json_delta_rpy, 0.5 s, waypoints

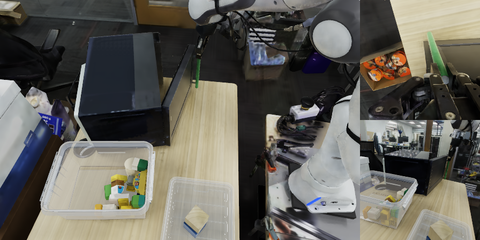R 467 -403 224, 13 -1 -99, 14 99 0, 16. Camera 396 413 849, 11 -59 -80, -98 -18 0

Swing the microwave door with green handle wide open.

{"arm": {"position": {"x": -171.3, "y": 99.5, "z": -3.1}, "rotation": {"roll": 0.1, "pitch": -0.3, "yaw": -32.6}, "grip": 0.00}}
